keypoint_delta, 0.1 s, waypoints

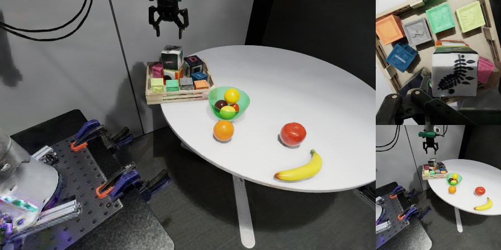R -74 279 772, -1 100 -3, -97 0 24, 88. Camera 493, 0 71 70, 100 0 0

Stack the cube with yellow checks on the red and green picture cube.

R481457485505500506505502507
